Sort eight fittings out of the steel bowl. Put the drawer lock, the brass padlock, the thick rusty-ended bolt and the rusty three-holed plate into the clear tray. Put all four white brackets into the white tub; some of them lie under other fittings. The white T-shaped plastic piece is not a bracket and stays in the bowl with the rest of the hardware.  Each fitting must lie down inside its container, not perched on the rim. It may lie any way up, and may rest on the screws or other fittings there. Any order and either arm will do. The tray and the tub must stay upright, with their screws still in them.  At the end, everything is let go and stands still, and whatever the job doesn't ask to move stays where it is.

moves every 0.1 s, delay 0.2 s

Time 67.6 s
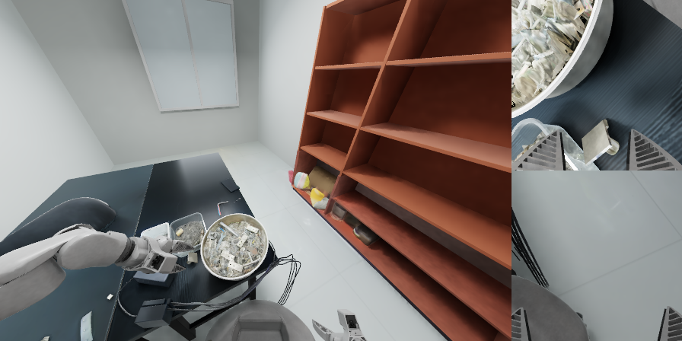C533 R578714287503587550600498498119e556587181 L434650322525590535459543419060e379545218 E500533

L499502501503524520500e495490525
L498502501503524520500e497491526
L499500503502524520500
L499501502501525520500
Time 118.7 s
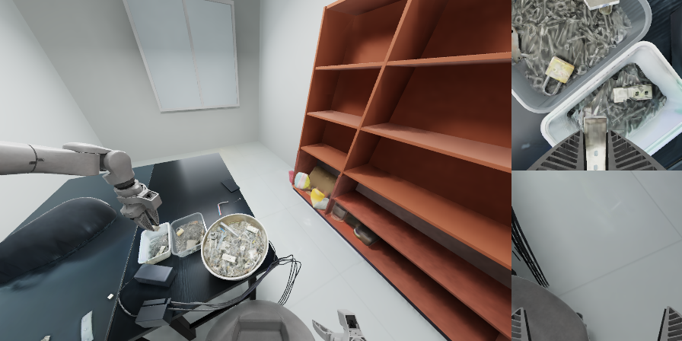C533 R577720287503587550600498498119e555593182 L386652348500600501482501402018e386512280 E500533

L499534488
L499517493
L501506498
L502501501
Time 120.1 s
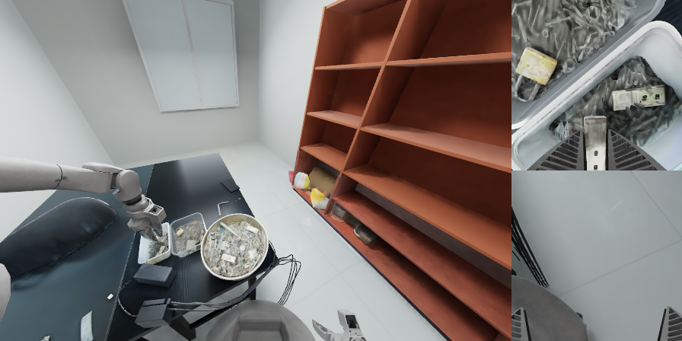C533 R577720287503587550600498498119e555593182 L386664347500600500481500402019e388519286 E500533

hold
hold
hold
hold
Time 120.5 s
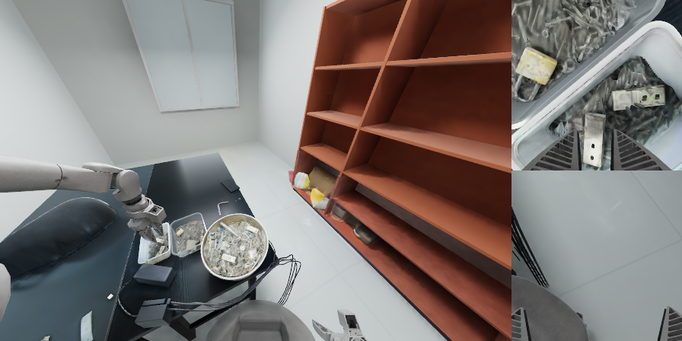C533 R577720287503587550600498498119e555593182 L386664347500600500481500402029e387518285 E500533

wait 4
L500493500
L500485500
L499466500
L498451501
L511449508
L523455512502501500500
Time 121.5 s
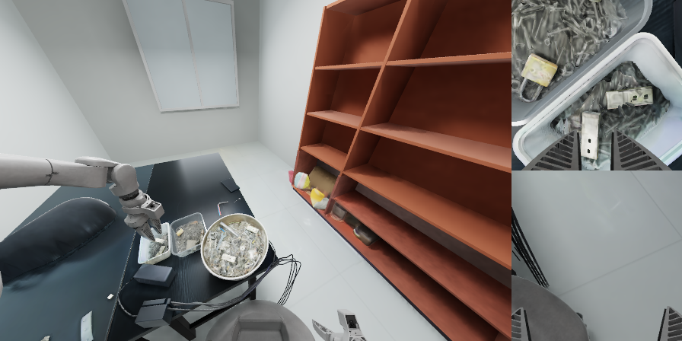C533 R577720287503587550600498498119e555593182 L386655346500600498481498402029e386515282 E500533

L542474514
L556488516501502500500
L562498515500503501500
L562503513499503502500
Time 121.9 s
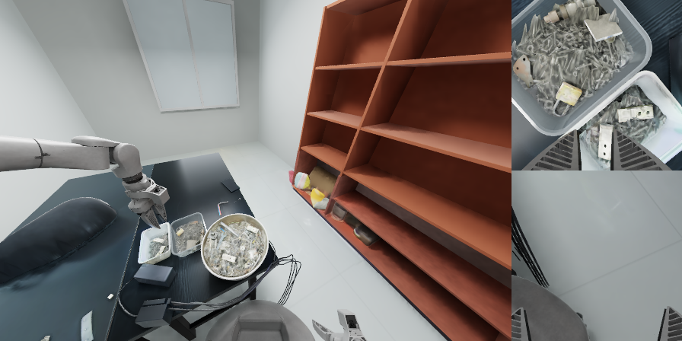C533 R577720287503587550600498498119e555593182 L402640352501600501480501402029e388508280 E500533

L563504505498503502500
L563505497498503501500
L560504482
L557504470499502501500
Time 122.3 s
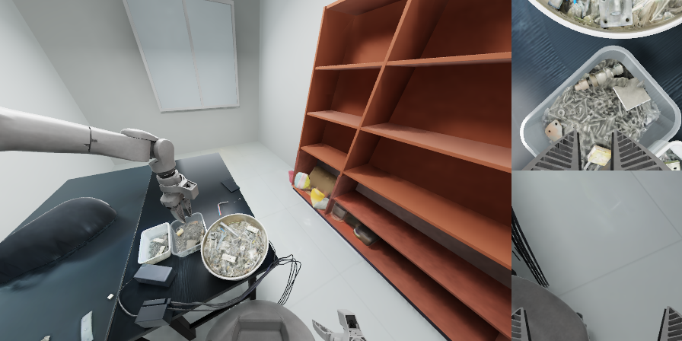C533 R577720287503587550600498498119e555593182 L425640355501600501477501403029e396504290 E500533

L555503463499503501500
L554502461499503501500
L549502462
L544503464500502501500e515507517
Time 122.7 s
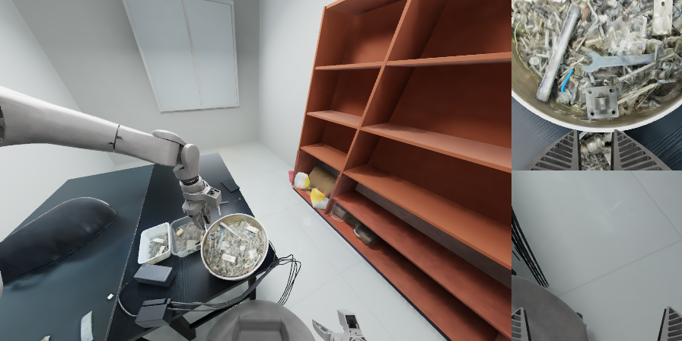C533 R577720287503587550600498498119e555593182 L449640344501600500474501403029e402502296 E500533

L530505473e511509514
L517507479498502502500
L508504490
L503502496
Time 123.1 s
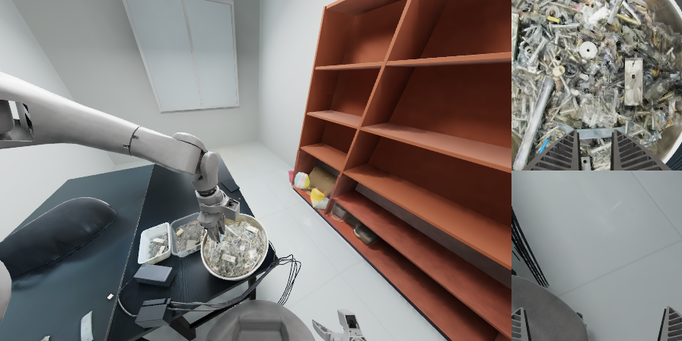C533 R577720287503587550600498498119e555593182 L465640332501600500472500404029e407502301 E500533

hold
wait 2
L503502495
L506503490500499500500
L511508479
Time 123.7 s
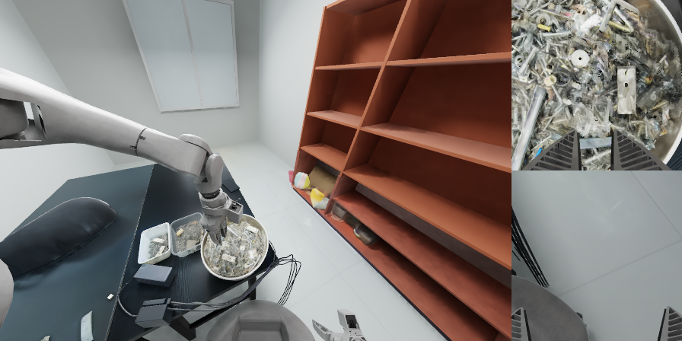C533 R577720287503587550600498498119e555593182 L467641330500600500471500404029e409504303 E500533

L515512472500499500500
L512512474
L507511481
L503506490
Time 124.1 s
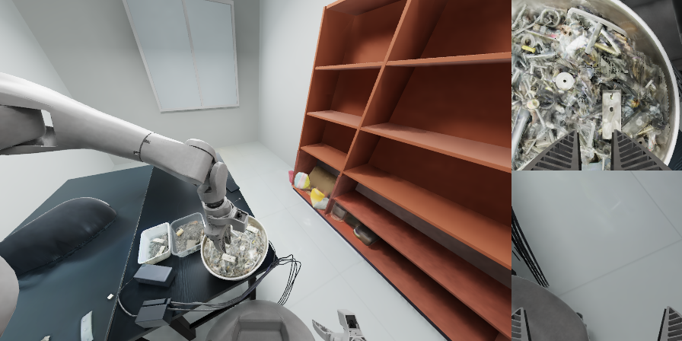C533 R577720287503587550600498498119e555593182 L472644322500600500472501404029e411507305 E500533

L500503496e504498502
Le503496501
hold
hold
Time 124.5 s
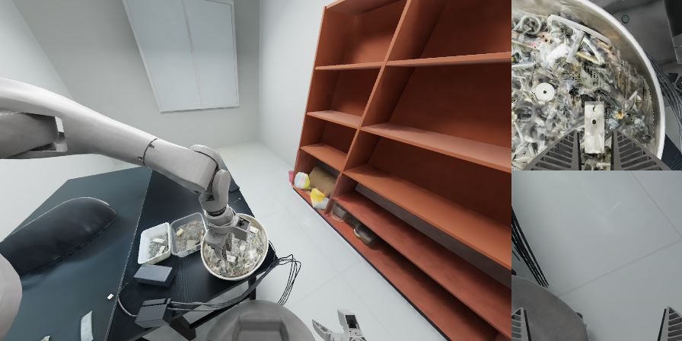C533 R577720287503587550600498498119e555593182 L472646319500600500472500404029e412508307 E500533

hold
L501501500
L502501500
L502502499
L502502499
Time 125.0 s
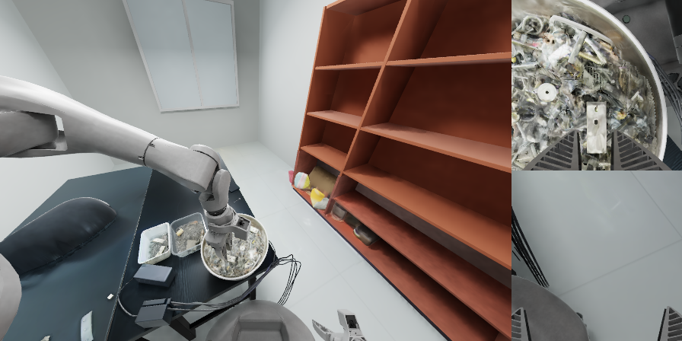C533 R577720287503587550600498498119e555593182 L473646320500600500472500404029e412508307 E500533

L501502499e508493502
L501502500e509491502
L503501503
L502501501
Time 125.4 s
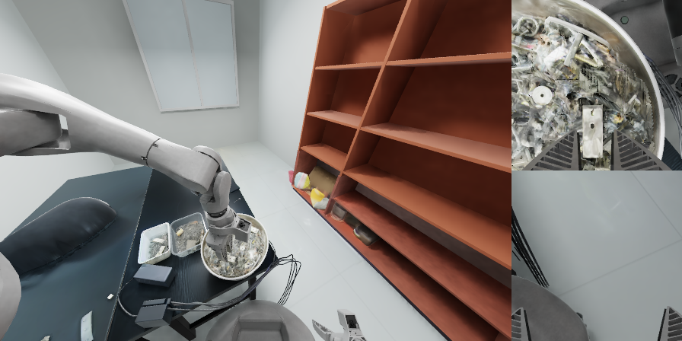C533 R577720287503587550600498498119e555593182 L473646319500600500472500404029e414507307 E500533

L502502499
L502503498
L502502499e508494502
L501502499e509492502
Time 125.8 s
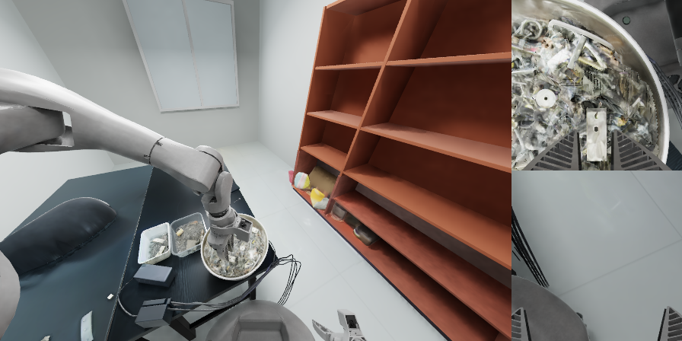C533 R577720287503587550600498498119e555593182 L474647319500600500472500404029e416506308 E500533

L502501502
L502501501
L502502499
L502503499
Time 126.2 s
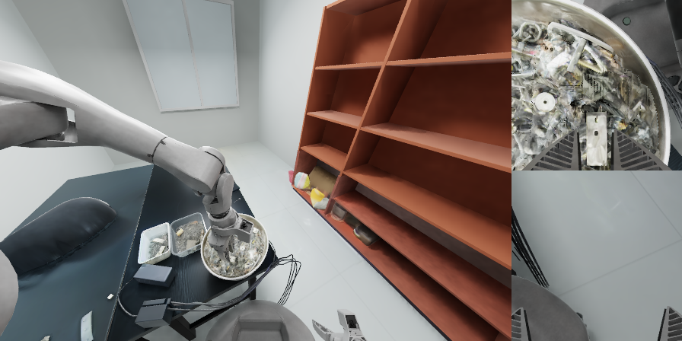C533 R577720287503587550600498498119e555593182 L475648319500600500472500404029e418505309 E500533

L502502499
L502502499e507495502
L501502500e507494501
L501502502
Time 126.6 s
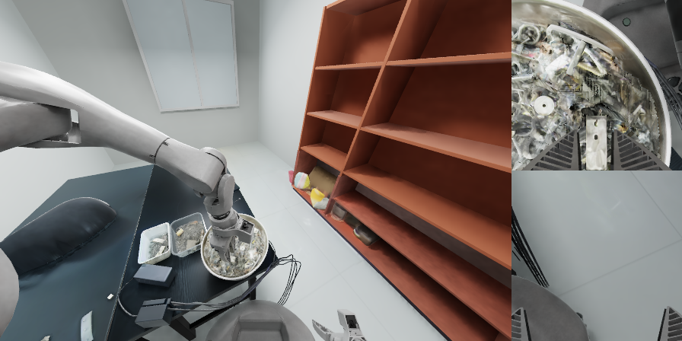C533 R577720287503587550600498498119e555593182 L475649318500600500473500404029e419505309 E500533

L500502501
L499503499
L499504499
L500504499
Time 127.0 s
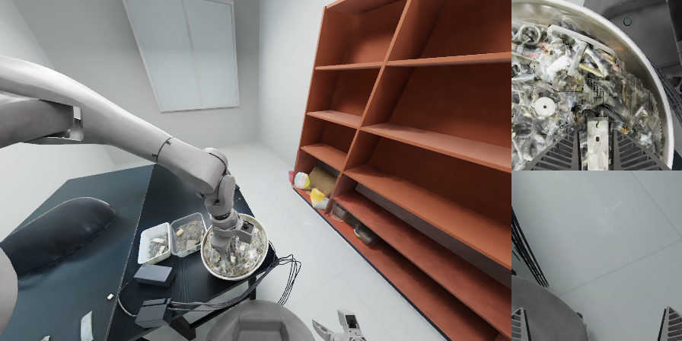C533 R576720287503587550600498498119e555593182 L476649319500600500472500404029e420504309 E500533

L500504500
L500504500
L500503500e505497501
L500503500e505497501
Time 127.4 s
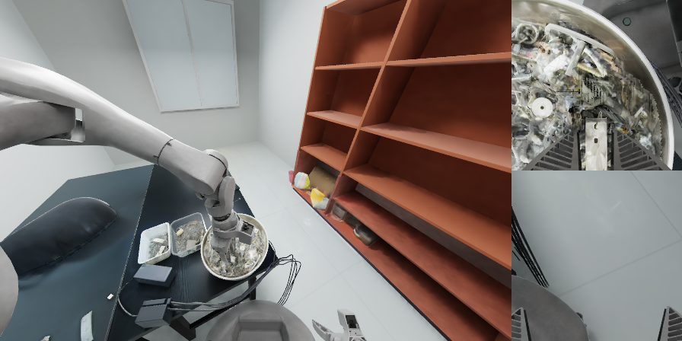C533 R577720287503587550600498498119e555593182 L476650319500600500473500404029e420505310 E500533

L500500500
hold
hold
hold
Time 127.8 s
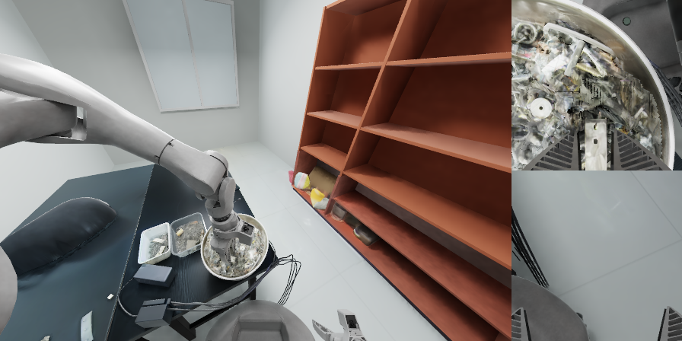C533 R577720287503587550600498498119e555593182 L476650319500600500472500404029e421504310 E500533

hold
L499500500500500500495
L498500500500500500495
L498500500
L498500501
L499501502
L499502502
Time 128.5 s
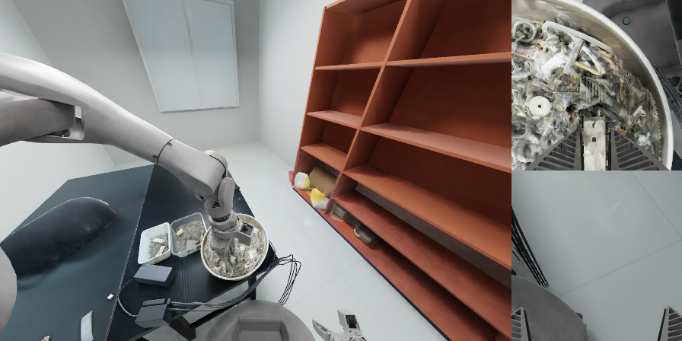C533 R577720287503587550600498498119e555593182 L475650318500600500473500404024e421504310 E500533

L499502501
L500503501
L500503501
L500503502
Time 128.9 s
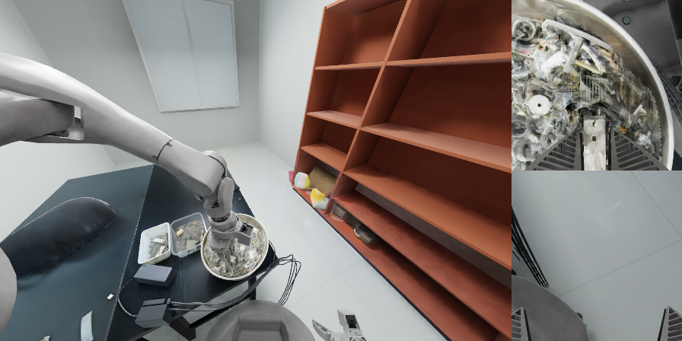C533 R577720287503587550600498498119e555593182 L475651318500600500472500404024e421504310 E500533

L500502502
L500503502
L500503502
L500503502
L500500500
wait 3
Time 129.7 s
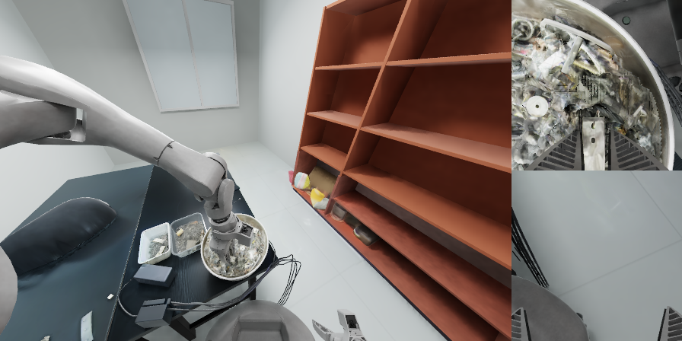C533 R577720287503587550600498498119e555593182 L475652318500600500472500404023e421504310 E500533

hold
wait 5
L500500501500500500477
L500500500500500500477
L500501500500500500482
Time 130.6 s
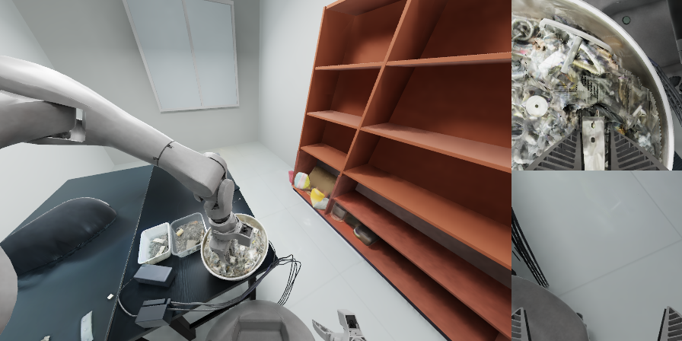C533 R577720287503587550600498498119e555593182 L475652318500600500472500404021e421504310 E500533

L500501500500500500482
L500500501500500500482
L500500501
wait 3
L500492500
L500484500
L491471507500501500490
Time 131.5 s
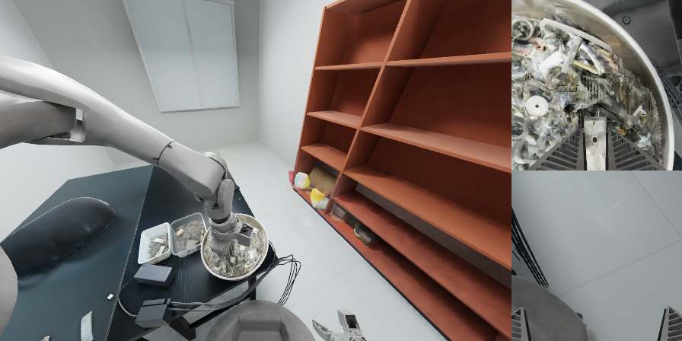C533 R577720287503587550600498498119e555593182 L475651318500600500472500404018e420503309 E500533

L482463512499502500490
L467472528500505499490
L455485538501508499490
L450492542501508499490
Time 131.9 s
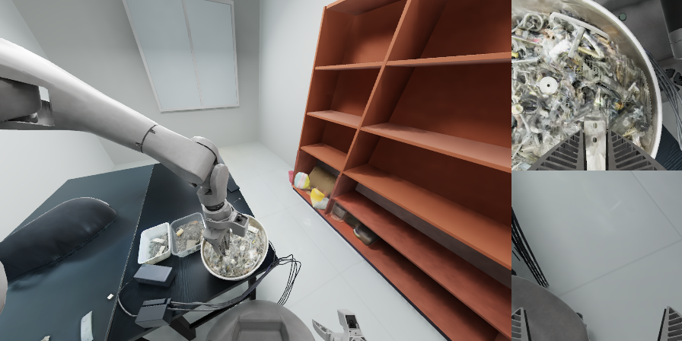C533 R577720287503587550600498498119e555593182 L467641323499600499468499405018e415496302 E500533

L450495543501508499490
L446496538500509498490
L443497533500509498490e471514481
L439497515500509499490e462518471
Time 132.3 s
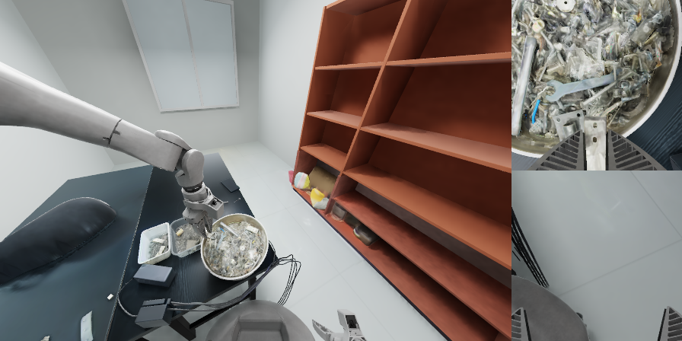C533 R577720287503587550600498498119e555593182 L445639340499600499456499410018e404494293 E500533

L436500496499508499490
L438499486500508498490
L438497486501509498490e463524451
L442498487501509498490e469528454
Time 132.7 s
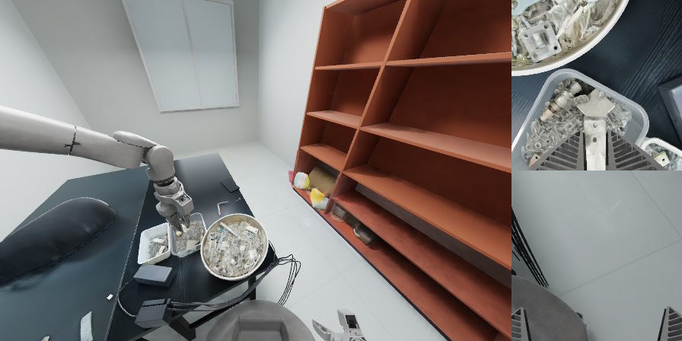C533 R577720287503587550600498498119e555593182 L417640341498600499444498417018e392501282 E500533

L445504485500508497490
L461523490501505498490
L476541494501503498490
L491551492
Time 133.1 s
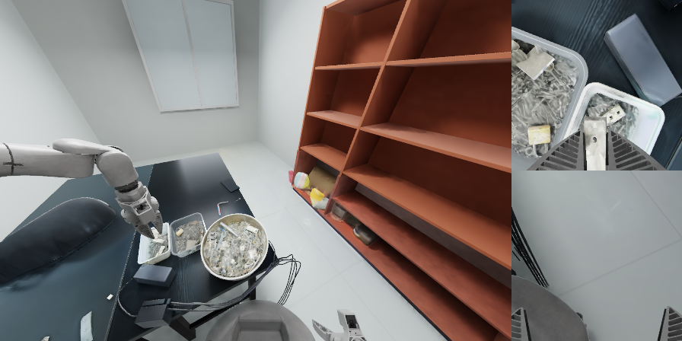C533 R576720287503587550600498498119e555593182 L397641337499600500436499423019e383509270 E500533

L497552491
L499541491e502518517
L498529491e500517510
L499518490
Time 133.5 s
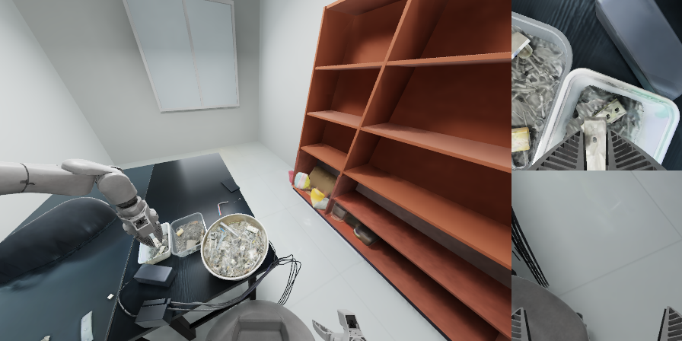C533 R577720287503587550600498498119e555593182 L393658337500600502434501425019e383515274 E500533

L499508495
hold
hold
hold
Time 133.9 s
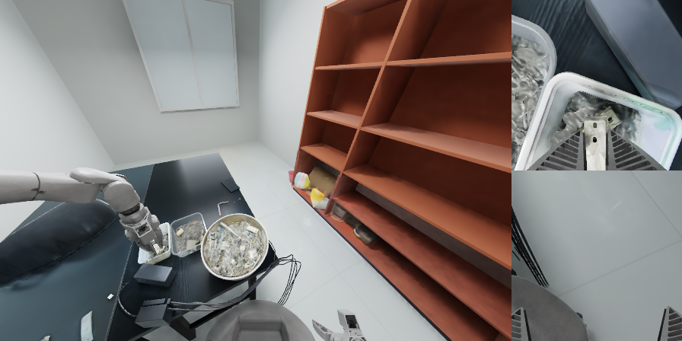C533 R577720287503587550600498498119e555593182 L392664335500600499434500425019e383518276 E500533

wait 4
L501500500500500500514
L501500500500500500512
L501500500500500500511
hold
hold
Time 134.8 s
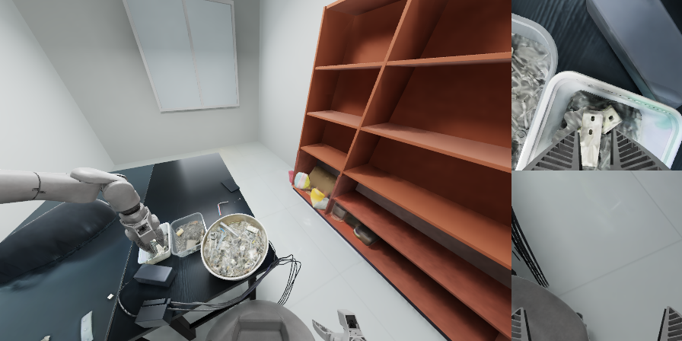C533 R577720287503587550600498498119e555593182 L392664335500600500434500425028e383518277 E500533

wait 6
L500491499
L500482499
L503462503
L505446505
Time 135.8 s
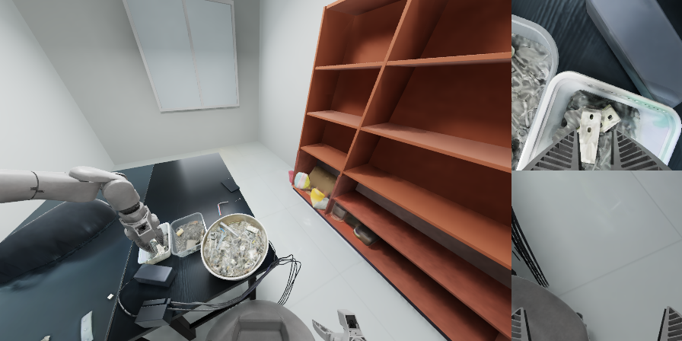C533 R577720287503587550600498498119e555593182 L392661335499600499434499425029e383518275 E500533

L523452521501499499500
L538465534502497499500
L545485539500497501500e526473547
L552499540499497501500
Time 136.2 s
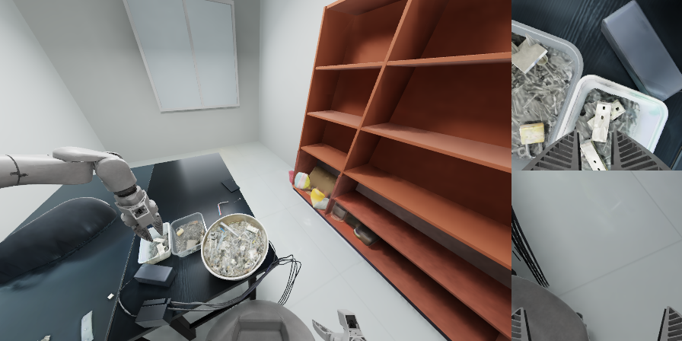C533 R577720287503587550600498498119e555593182 L400642342500600500436500423029e384512274 E500533

L557508534498497501500
L559509530498497501500
L564507520498496501500
L569506510499496501500
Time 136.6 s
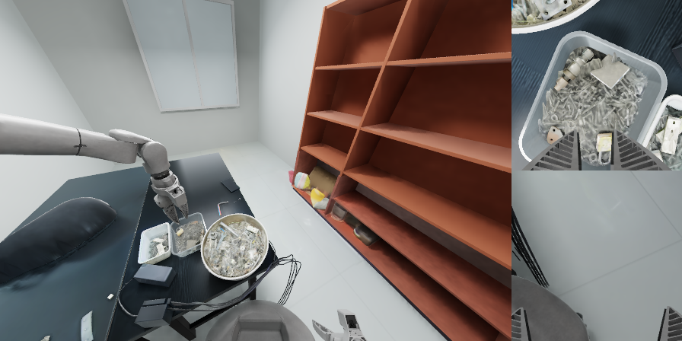C533 R577720287503587550600498498119e555593182 L423640358501600501441501419029e397505292 E500533

L572505504499497501500
L572504502499497501500
L572505495499497501500
L572505489499496501500
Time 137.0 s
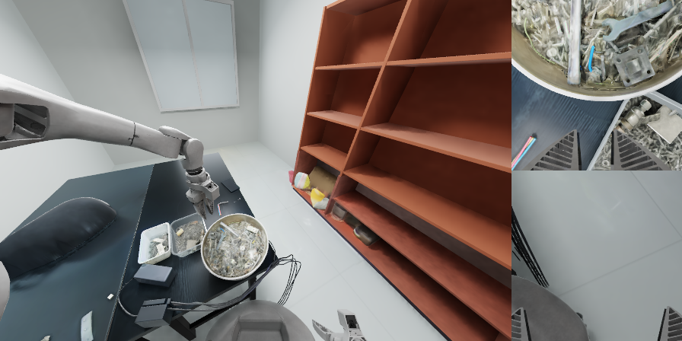C533 R577720287503587550600498498119e555593182 L452641361500600500446500416029e412504304 E500533

L571505483500496501500
L569505479500497501500e537509518
L565507476499497501500e536513517
L561512476498497500500
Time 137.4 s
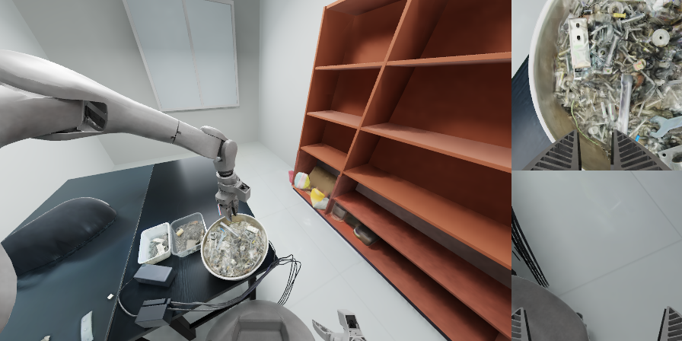C533 R577720287503587550600498498119e555593182 L477641357500600501451501413029e426504311 E500533

L539517484
L520520491500499501500
L507514496
L504506497
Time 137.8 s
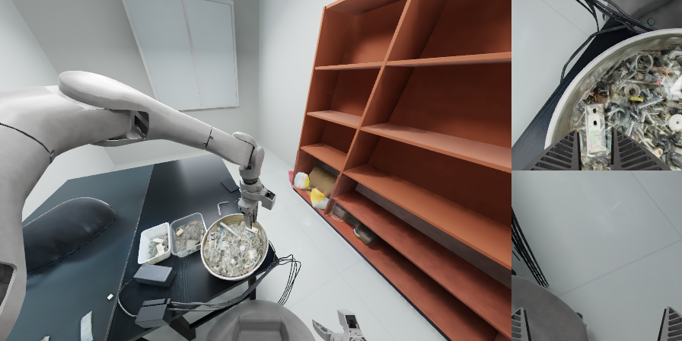C533 R577720287503587550600498498119e555593182 L497646350499600500454500411029e438509316 E500533

L502502499
hold
hold
hold
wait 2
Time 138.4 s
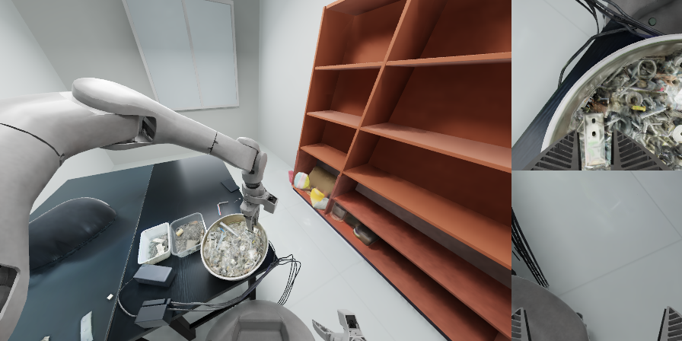C533 R576720287503587550600498498119e555593182 L497647349499600500454500411029e440511317 E500533

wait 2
L500501501
L500502501500499500500
L500502500
L500503500500498500500
L500503501
L499503501500498500500
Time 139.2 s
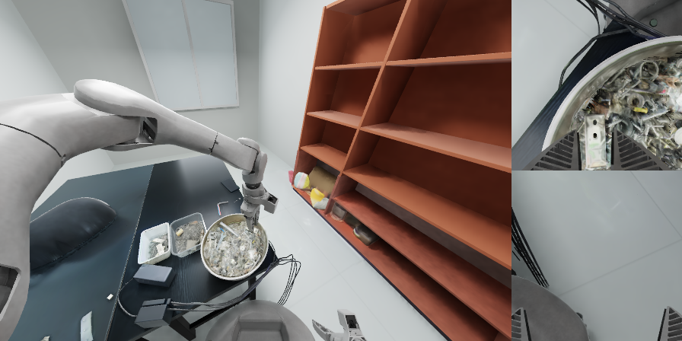C533 R576720287503587550600498498119e555593182 L498648349499600500456500410029e440511317 E500533

L499503501
L500503500
L500503500
L500503500
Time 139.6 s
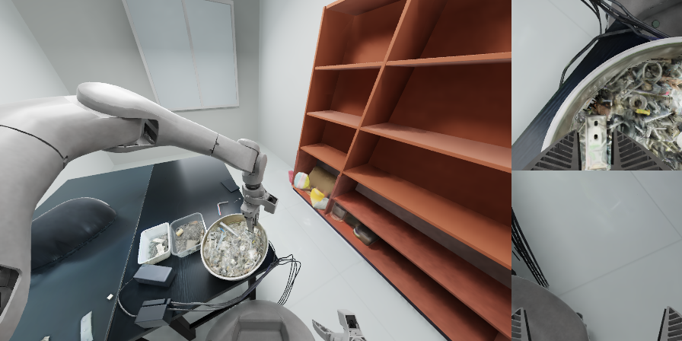C533 R576720287503587550600498498119e555593182 L498649350500600500457500410029e440512318 E500533

L499503500
L499503500
L499502500
L499503501
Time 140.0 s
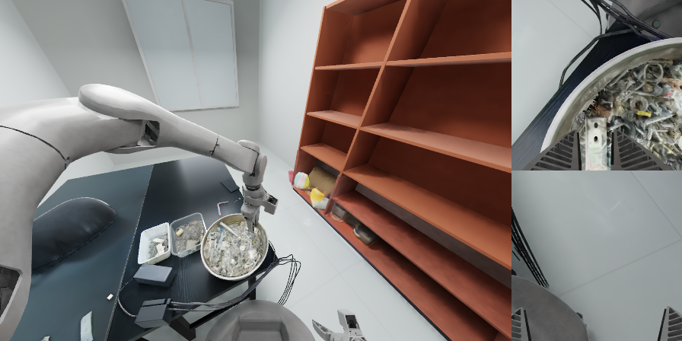C533 R576720287503587550600498498119e555593182 L498650350500600500457500410029e440513318 E500533

L499503501
L499504501
L499503500
L498503500
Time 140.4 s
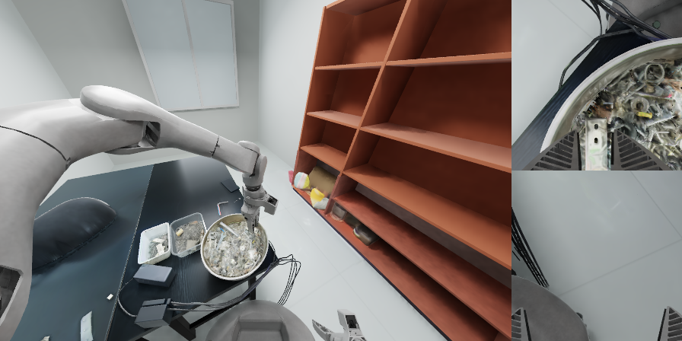C533 R576720287503587550600498498119e555593182 L498650350500600500457500410029e440513318 E500533

L498504501
L498504500
L498503501
L498503501
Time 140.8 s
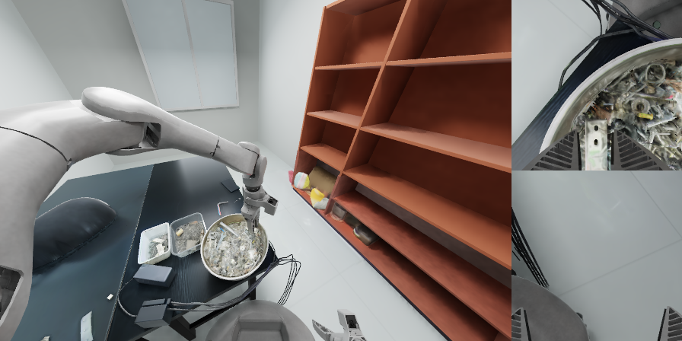C533 R576720287503587550600498498119e555593182 L498651350500600500458500409029e440514318 E500533

L498503501
L499503501
L499503501
L499502501
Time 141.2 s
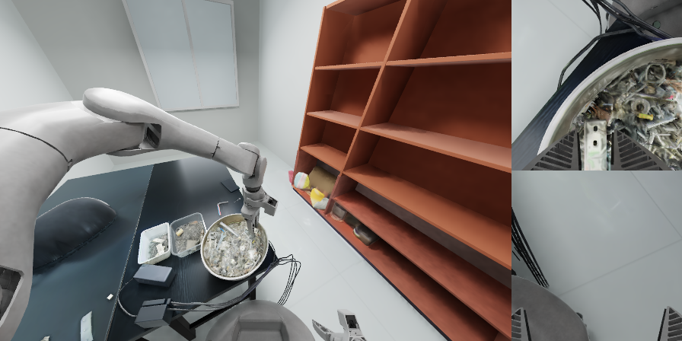C533 R576720287503587550600498498119e555593182 L498652349500600500458500409029e440514318 E500533

L499501501
hold
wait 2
L500500501500500500471
L500500500500500500471
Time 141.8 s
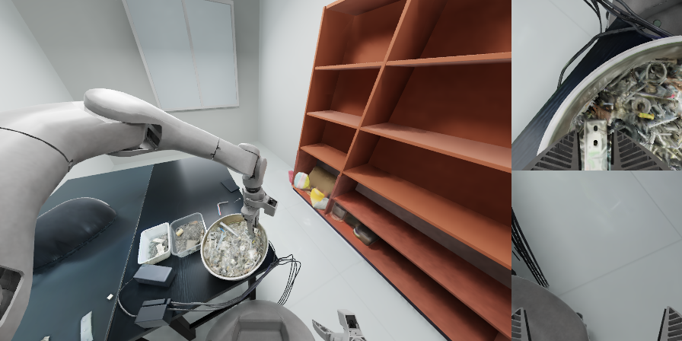C533 R576720287503587550600498498119e555593182 L498652350500600500457500410029e440514318 E500533

L499500500500500500482
L499500500500500500482
L499501500500500500482
L500501500
L500500500
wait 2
L499492500
L499483501
L487471505499499500490
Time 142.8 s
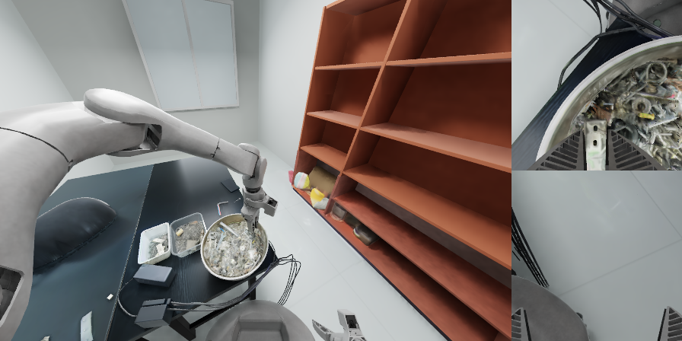C533 R576720287503587550600498498119e555593182 L498651350500600500457500410019e439513318 E500533

L476464508499498499490
L455475516500496499490
L440488521501495500490
L433495521500495500490
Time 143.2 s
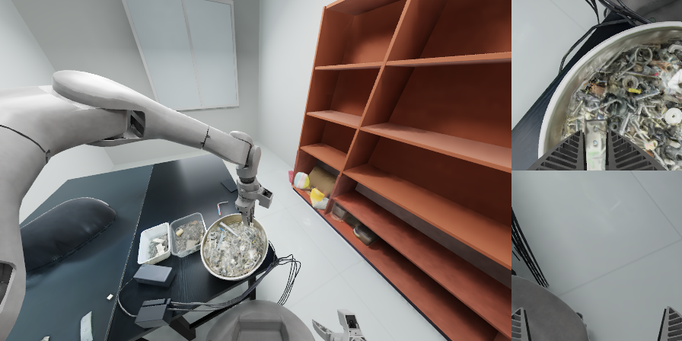C533 R577720287503587550600498498119e555593182 L488642353500600499459499409019e432507314 E500533

L434495520500495499490
L433496516500495499490e456503479
L432496510501495499490e457504476
L430498502500494499490
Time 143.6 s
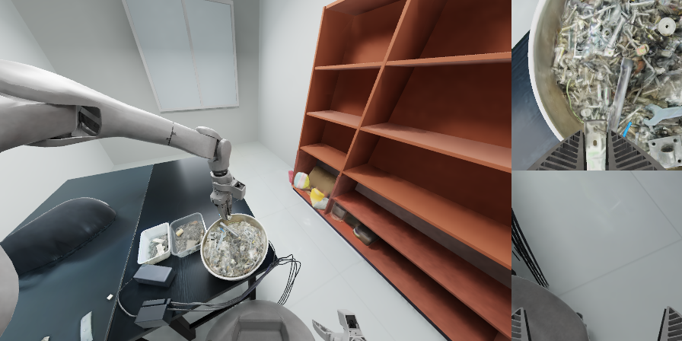C533 R577720287503587550600498498119e555593182 L464641360499600499464499407019e418506309 E500533

L431497501500494499490
L431496499500495499490
L431496495501495499490
L432496488501495499490
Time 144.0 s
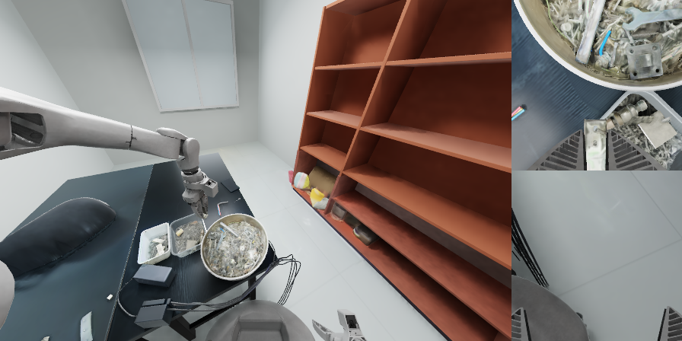C533 R577720287503587550600498498119e555593182 L432641361499600499471499404019e401508297 E500533

L434496483501495499490
L435497481500495499490
L436499480501494499490e479505466
L450516484501495499490e489506483
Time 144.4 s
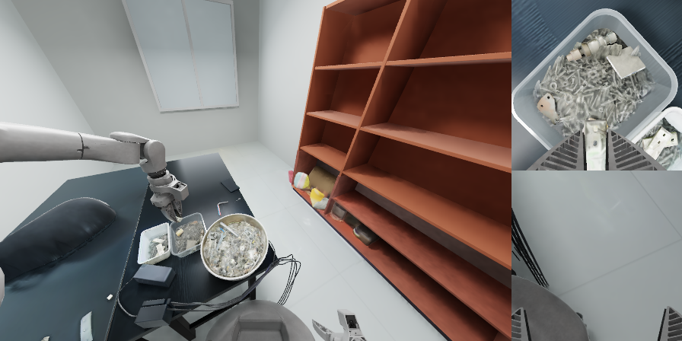C533 R577720287503587550600498498119e555593182 L404641354499600499476499403019e390510285 E500533

L466527497502497499490
L482541498
L493550495
L501539497
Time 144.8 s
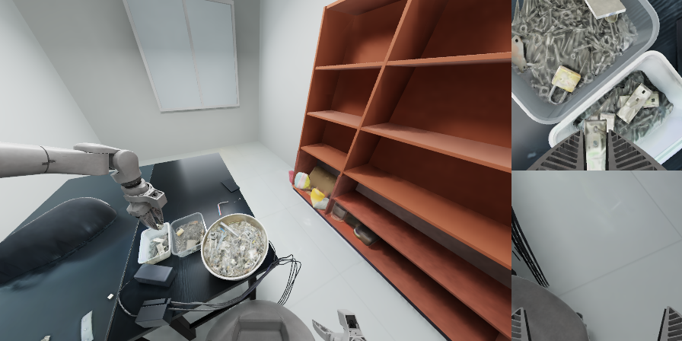C533 R577720287503587550600498498119e555593182 L388652350499600500481500402019e386514282 E500533

L502527497
L503512499
L503504500
L502499502
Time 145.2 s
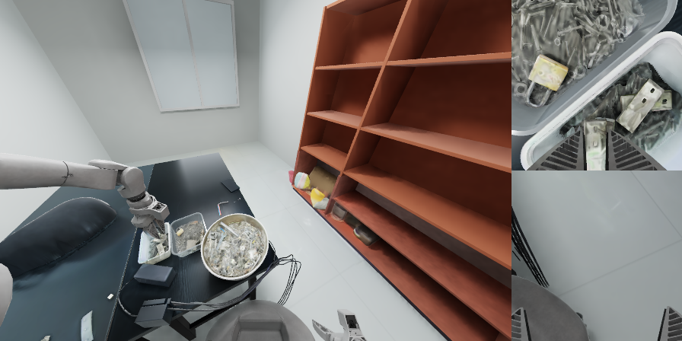C533 R577720287503587550600498498119e555593182 L388664349499600499481499402019e388519287 E500533

L502499503
L502499503
L503498503
L502499502
L501499501
